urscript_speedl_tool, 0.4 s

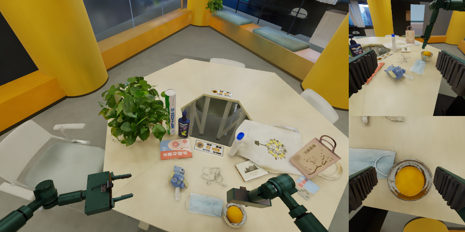R 305 869 247, -4 99 16, 99 6 -15, 77. L -198 730 274, 96 10 26, 26 0 -97, 80. Base. Camera 1003, 0 73 69, 100 0 0

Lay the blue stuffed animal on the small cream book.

speedl(in_tool([0.179, -0.048, 0.021, 0.25, 0.20, 0.91]), a=5) # right
rq_move(12) # right
speedl(in_tool([0.000, 0.000, 0.000, 0.00, 0.00, 0.00]), a=5) # left
rq_move(2) # left
set_base([0.000, 0.000, 0.000])
